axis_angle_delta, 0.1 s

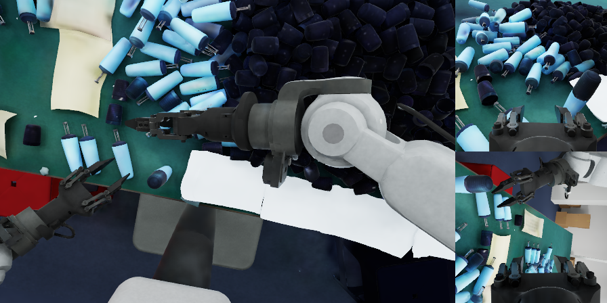R 338 108 256, -16 90 -41, -15 39 91, 53. L 211 193 86, 62 -53 -58, -50 -83 23, 53. Camera 370 -25 721, -11 -3 -99, 20 -98 1

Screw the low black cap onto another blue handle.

right position: 0.0 0.0 0.0; rotation: -0.70 -0.04 0.71 0.1; gripper: 5.4
left position: 1.9 2.4 1.6; rotation: 0.24 0.96 0.11 17.4; gripper: 5.3
